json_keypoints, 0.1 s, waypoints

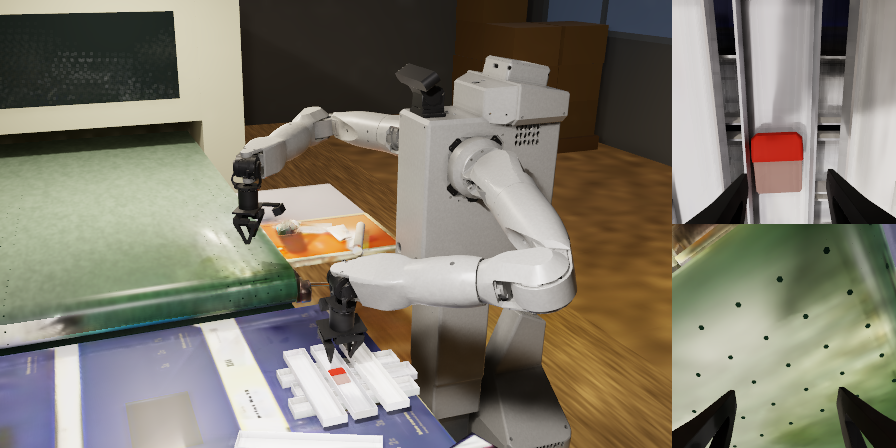R 525 -251 193, 0 0 -100, 48 88 0, 62. L 424 272 75, -2 -18 -98, -100 -3 3, 48. Base. Camera 887 1660 936, -29 -89 -34, -95 31 0
{"right": {"points": [525.1, -251.4, 313.3, 505.1, -287.2, 193.4, 544.1, -215.3, 193.3]}, "left": {"points": [426.3, 292.9, 192.8, 389.7, 270.4, 75.7, 457.9, 272.6, 73.9]}, "base": [0.0, 0.0, 0.000]}

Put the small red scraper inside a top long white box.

{"right": {"points": [525.3, -250.3, 313.1, 505.7, -286.0, 193.2, 543.1, -214.2, 193.0]}, "left": {"points": [426.5, 310.2, 246.7, 392.8, 287.7, 128.5, 462.0, 291.1, 128.4]}, "base": [0.0, 0.0, -0.001]}
